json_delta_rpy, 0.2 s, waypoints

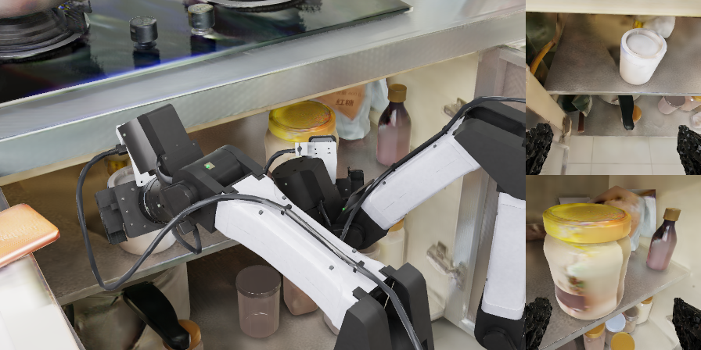R 369 -98 127, 83 -55 -13, -55 -83 6, 94. L 275 230 237, 82 -3 -58, -1 -100 3, 94. Camera -601 515 861, 75 -39 -54, -48 -88 -2

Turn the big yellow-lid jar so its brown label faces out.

{"right": {"position": {"x": 35.0, "y": 15.1, "z": 15.0}, "rotation": {"roll": -0.8, "pitch": -5.7, "yaw": -6.3}}}
